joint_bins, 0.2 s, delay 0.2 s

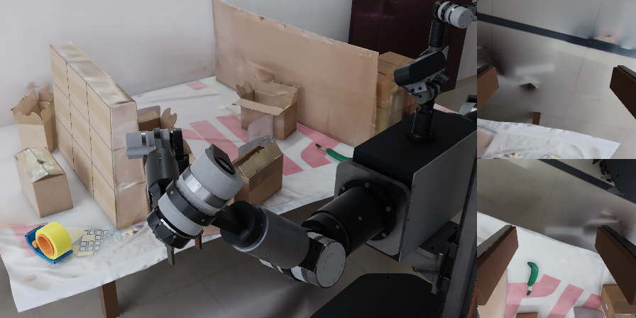R joints 76 47 -25 -121 -30 -93 58, 291 -439 377, 0 0 -100, -16 99 0, 53. L joints 103 -42 61 111 -133 -85 -35, 334 542 294, 0 0 -100, 0 100 0, 74. Torso joints 237. Base. Head 0 30. Camera -536 1232 1191, 61 -61 -51, -71 -71 0

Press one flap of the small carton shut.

128 128 128 128 128 128 128 179 128 128 128 128 128 128 128 255 128 136 128 130 128 128
